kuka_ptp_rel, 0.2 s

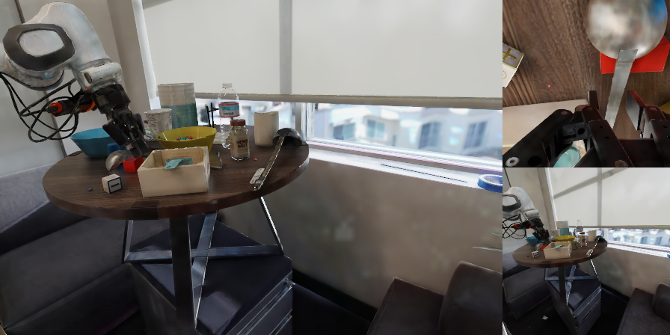R joints -53 -46 59 -146 25 127 47, 435 4 54, 15 -32 -94, 87 49 -3, 34. Camera 66 -596 240, 76 54 -36, 56 -83 -5

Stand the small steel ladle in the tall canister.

PTP_REL {A1 -0.38, A2 0.48, A3 0.48, A4 -0.09, A5 -0.14, A6 0.52, A7 0.09}
GRIP(33.7)
